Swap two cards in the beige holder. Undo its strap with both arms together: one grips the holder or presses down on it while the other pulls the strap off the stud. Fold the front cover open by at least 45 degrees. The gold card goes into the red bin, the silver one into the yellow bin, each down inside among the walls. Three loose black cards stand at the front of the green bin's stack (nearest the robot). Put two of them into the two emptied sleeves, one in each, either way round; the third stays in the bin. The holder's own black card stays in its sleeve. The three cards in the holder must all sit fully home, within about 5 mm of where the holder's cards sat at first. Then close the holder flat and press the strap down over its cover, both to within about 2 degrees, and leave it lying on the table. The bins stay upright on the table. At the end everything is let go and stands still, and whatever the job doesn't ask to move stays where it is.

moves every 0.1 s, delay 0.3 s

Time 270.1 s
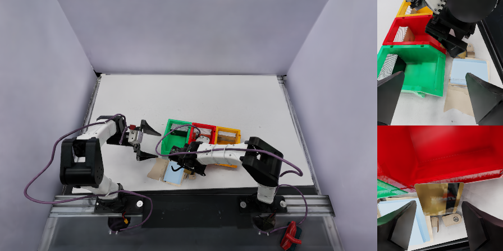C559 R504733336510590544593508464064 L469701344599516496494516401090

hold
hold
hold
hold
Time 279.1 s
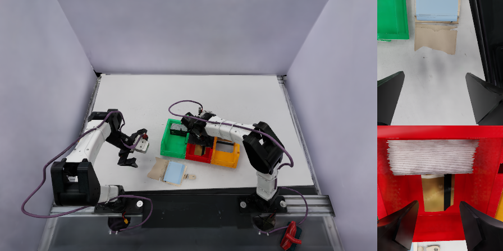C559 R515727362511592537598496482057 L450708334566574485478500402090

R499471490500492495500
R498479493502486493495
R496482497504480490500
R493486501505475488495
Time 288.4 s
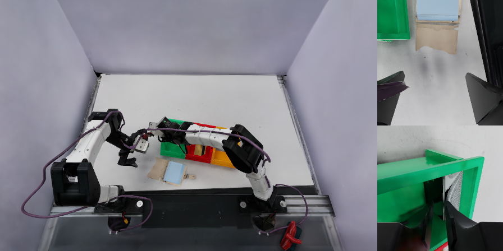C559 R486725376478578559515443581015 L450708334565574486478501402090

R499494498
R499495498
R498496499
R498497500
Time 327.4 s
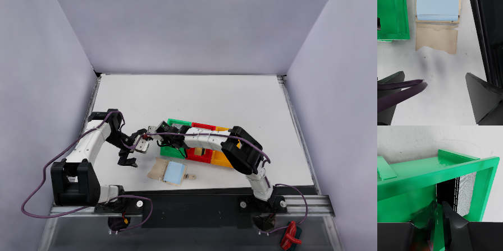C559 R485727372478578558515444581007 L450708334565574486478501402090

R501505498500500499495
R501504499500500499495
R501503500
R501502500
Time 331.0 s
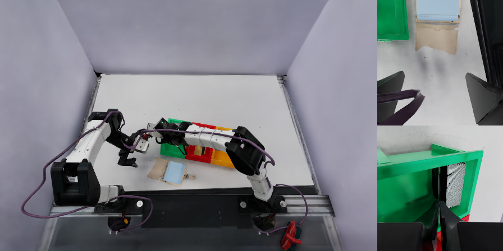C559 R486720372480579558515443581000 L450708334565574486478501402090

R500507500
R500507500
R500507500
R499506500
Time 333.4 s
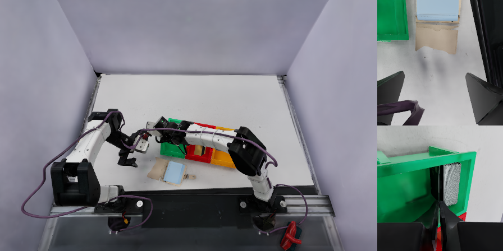C559 R486718371479578558515444581000 L450708334565574486478501402090

R499488498 L503500501
R499488498 L502501501
R499489498 L501502501
R499491498 L501502500
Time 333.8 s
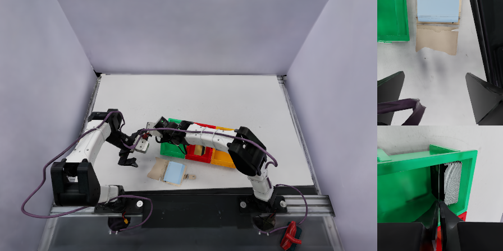C559 R486718371479579558515444581000 L451708334566573486478501402090

R499493498
R499493499
R498493499
R499494500
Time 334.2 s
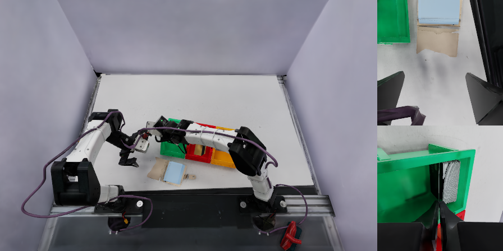C559 R486717371480579558515444582000 L451708334567572486478501402090

R499495501
R500497501
hold
hold
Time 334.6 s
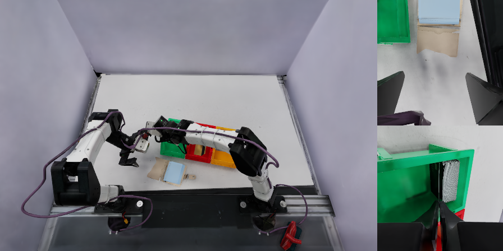C559 R486716371479579558515444581000 L451708334567572486478501402090

hold
R501495499 L494500498
R501488497 L489500496
R504479492 L484499493
R508472488 L481499490
R511473485 L485500488497502501500
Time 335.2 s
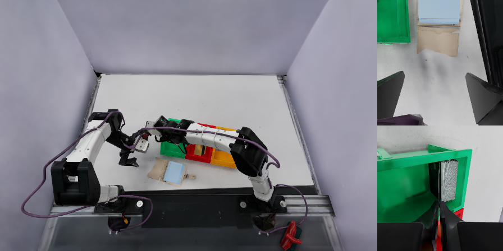C559 R485715371479578558516444581000 L451708335568572486478502402090

R514477485 L491500489497502502500
R512488488497504501500 L494501490497503502500
R511497491492506504500 L495501491496502502500
R509504493488509509500 L495501492496501503500
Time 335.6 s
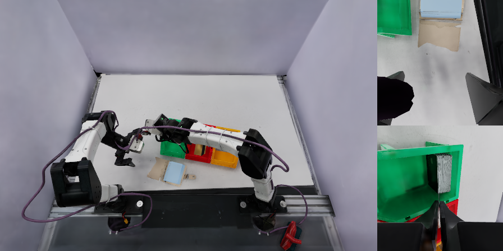C559 R486705367476577559516444581000 L447708334569572489480504402090

R507505494484511513500 L495501492496501503500
R506504493481512517500 L495501493497500503500
R507503495480513518500 L496501495
R506504493479513519500 L497501498
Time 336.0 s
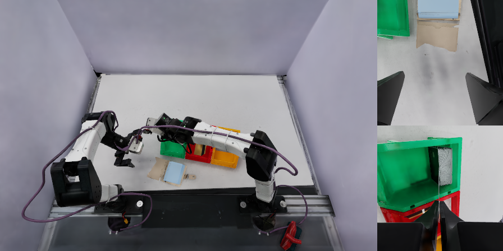C559 R488703363474579555525450583000 L447708333569572487478503402090

R504507490479512519500
R504510488478512519500
R504513487478512519500
R502513489478512519500
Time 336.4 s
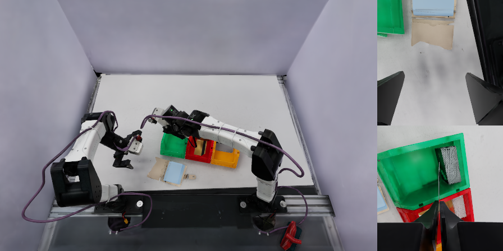C559 R489700364465581547544470585000 L446708332567573485478501402090

R500511491479512520500
R498508491479511521500
R498507491480511522500
R497506492480511522500
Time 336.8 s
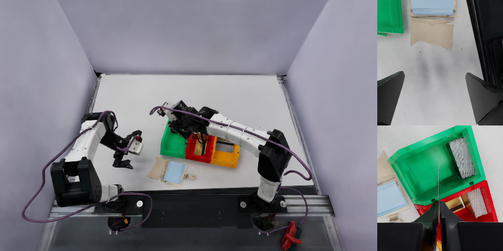C559 R492701361458582537558493581000 L446708332567573485478501402090

R497505492480511523500
R495504493480511523500 L505499503500499497500
R496504493480511523500 L509499505500498494500
R495503493481511523500 L518499510499495488500
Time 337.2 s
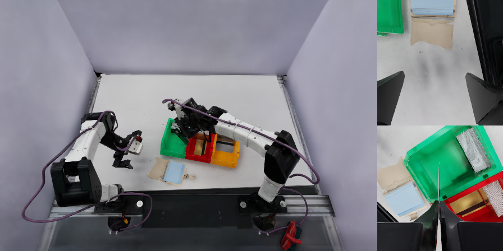C559 R493702359447579530567518572000 L446708332567573485478501402090

R495502493481511523500 L527498515499492482500
R495501493481511524500 L535497521499490477500
R495499494481511524500 L540495525500489475500
R496499494482511524500 L543494528501488473500
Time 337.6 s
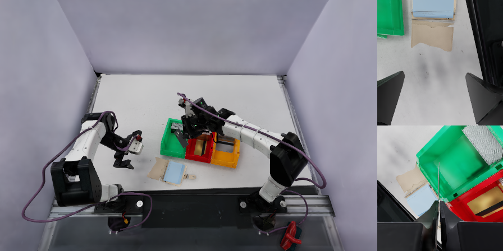C559 R494702357438574526571539559000 L447708332570570486479500402090

R496498495482510524500 L545492529501487472500
R496497495482510524500 L544491530501487471500
R497496496482510524500 L544489532502487470500
R497496496483510524500 L543486533503488470500
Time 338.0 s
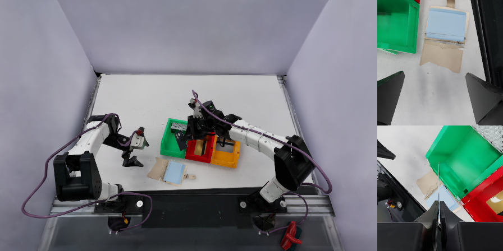C559 R495703355427564523567563538000 L458710337584553493491500400090

R498496496484509522500 L541482533505489471500
R497495497488506518500 L533476531507492476500
R498494499491505516500 L530474529508495479500
R498495499493503513500 L529474524507497482500
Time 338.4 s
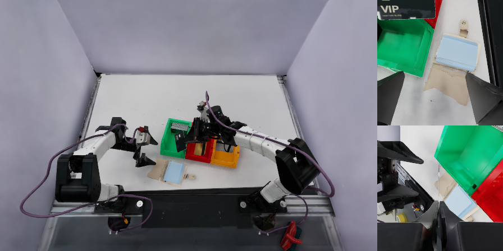C559 R495703353419553524558580517000 L468713341594534503506495400090

R501498498494503511500 L527474520508499485500
R501500499495501509500 L523473517508500487500
R502502499497500507500 L520475514508501490500
R502502499498499505500 L517479512508502493500
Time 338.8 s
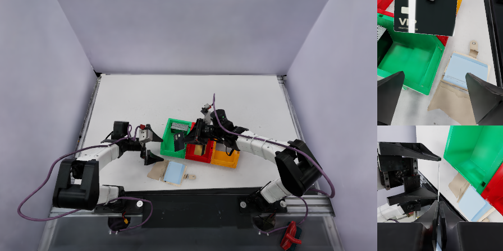C559 R494701353415546525549587507000 L474712346597522511513493401090

R502504499499498503500 L516482509508502495500
R503506498499498502500 L515487507507502497500
R503506498 L514490506506501498500
R503507498 L511492506505500499500
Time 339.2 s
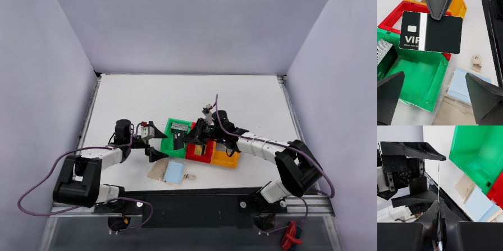C559 R494700353413543526545589504000 L479708348598515511512495401090

R501505498 L508493506505500499500
R500504499 L505493506505499499500
R500504500 L504493506505500499500
R500505500 L505494506506500499500
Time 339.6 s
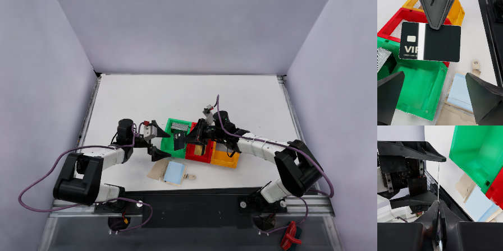C559 R495700353412541525543590505000 L481708348598514510511495401090

R501506500 L505494505506500499500
R501506500 L504494505505500499500
R500504500 L502495504504500499500
R500502501 L501496503
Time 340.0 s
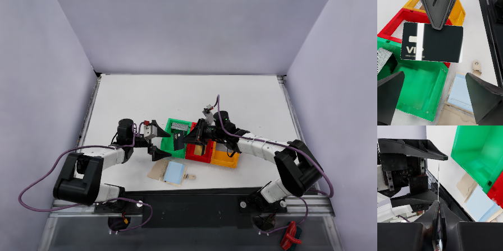C559 R494700353412540525543590505000 L482707349598514511511496401090

L501498502
hold
hold
hold
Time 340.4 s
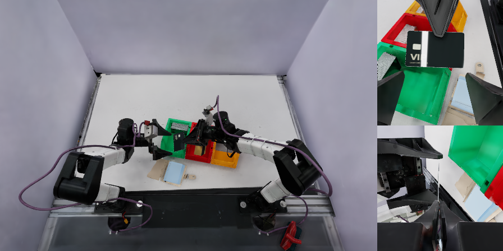C559 R494701352412541524543590504000 L482706350599513511512499401090

hold
L503499500501502500500
L507498500502505500500
L507498500502505500500
L507495502502504499500
L506493501502502499500
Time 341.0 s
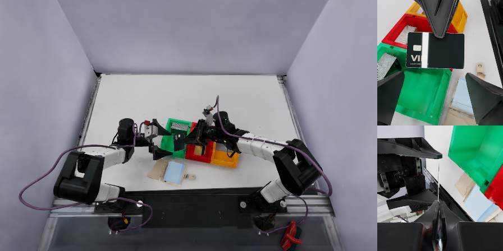C559 R494701352412541524543590504000 L483707349599513510511499401090

L507493501
L508491502
L508491503
L509490503503502499500
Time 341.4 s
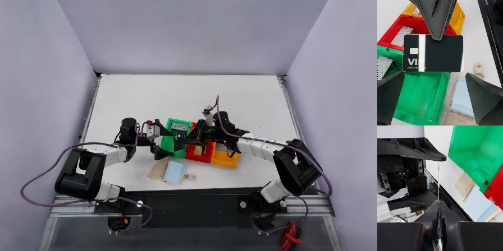C559 R495701352412541524543590504000 L485707349599513508508499400090

L507489502503502499500
L506489501504503498500
R499498500 L505489500504503498500
R499498500 L505489500504504498500
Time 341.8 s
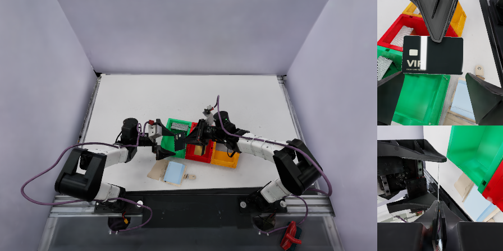C559 R495702353413542525544590504000 L486707350598514510510498401090

R499498500 L505489500504504498500
R499498500 L505489500504504498500
L504489500504504498500
L504490499504504498500
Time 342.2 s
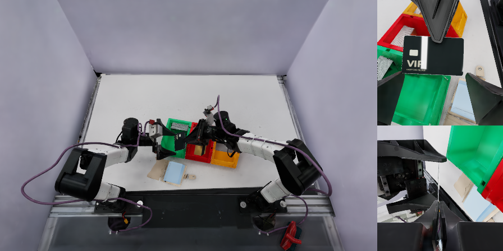C559 R495702353413542525544590504000 L486707350598514510511497401090

L504492497503504498500
R500502498 L503494496502504498500
R500502499 L502495496502503499500
R500502499 L502496496502503499500
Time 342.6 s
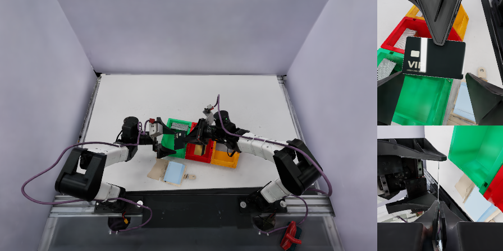C559 R495701353412541525543590504000 L487705351598514510511499401090

R500502499 L502496495502503499500
R500502500 L501497495501503499500
R501502500 L501497495501503499500
R500502500 L499498496501503499500
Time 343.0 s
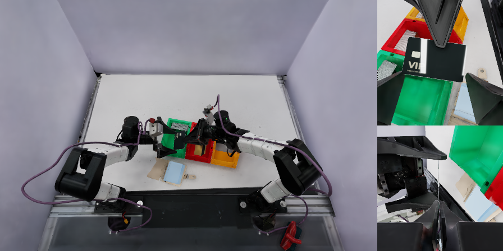C559 R495701353412541524543590505000 L487705351599514510510500401090

R501502500 L497500496
R501502500 L495500497501503499500
R501502500 L493501498501503499500
R501503501 L493502499502507498500
R501503502 L494503502502510498500
R501504502 L495504504502513497500
R501504502 L495504504502514497500
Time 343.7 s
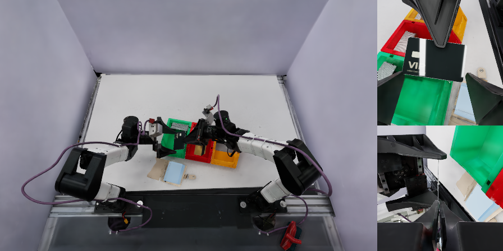C559 R495700352411540523542591505000 L486705351599512508508502400090

R501504502 L494505502501510498500
R501503500 L491514500496502501500
R500502497 L489523500491495504500
R500501496 L489525504489492506500
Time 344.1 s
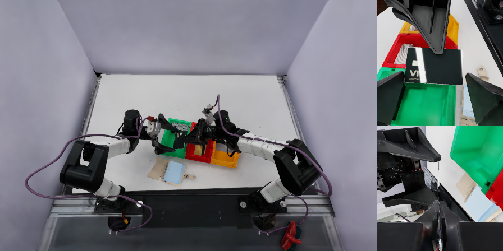C559 R495701354413541526543590505000 L488700352599506489488513402090

R500501496 L489526507488490507500
R500500496 L489526508488489507500
R500500496 L490523508489490507500
R500500496 L493520507491491506500
